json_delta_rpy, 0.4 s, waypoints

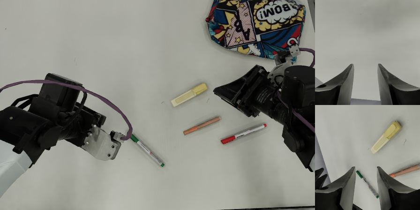R 338 -171 141, 66 45 -60, -24 -63 -74, 32. L 295 190 120, 20 -22 -96, -84 46 -28, 34. Camera 143 0 758, 27 -1 -96, -4 -100 -1

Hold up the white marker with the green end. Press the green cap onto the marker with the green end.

{"right": {"position": {"x": -1.3, "y": 0.7, "z": -1.9}, "rotation": {"roll": 0.2, "pitch": 0.3, "yaw": 0.2}, "grip": 0.38}, "left": {"position": {"x": 2.0, "y": -0.2, "z": 7.2}, "rotation": {"roll": -0.6, "pitch": -1.8, "yaw": 0.1}, "grip": 0.42}}
